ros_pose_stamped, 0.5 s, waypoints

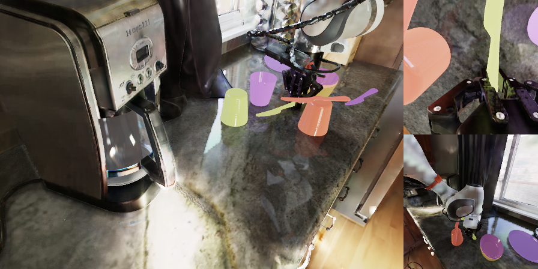R 508 -168 14, 0 0 -100, 94 -34 0, 20. Camera 256 542 424, 52 -60 -60, -75 -67 1
pose: {position: {x: 0.5075, y: -0.1677, z: 0.0138}, orientation: {x: -0.819, y: -0.574, z: 0.000, w: 0.001}}
gripper: {position: 0.0201}

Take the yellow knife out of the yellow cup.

pose: {position: {x: 0.5059, y: -0.1672, z: 0.0165}, orientation: {x: -0.818, y: -0.575, z: 0.002, w: 0.004}}
gripper: {position: 0.0448}
